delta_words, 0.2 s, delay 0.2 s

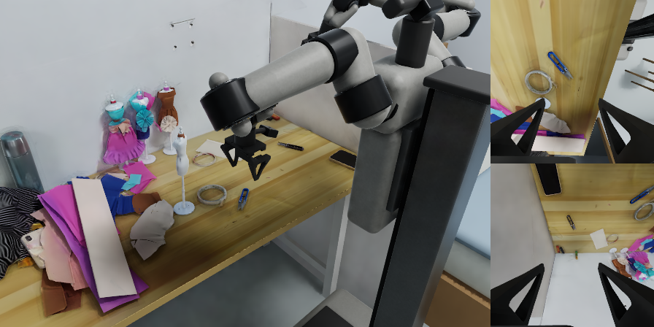R 224 422 1235, -19 95 23, -78 0 -63, 89. L -3 631 947, -1 100 0, 67 1 -74, 89. Camera 772, 0 54 84, 100 0 0

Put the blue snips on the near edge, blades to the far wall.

R left 1 up 2 near 1 L left 1 down 23 away 15 tipaway 4 ccw 9 tipright 2 close 13
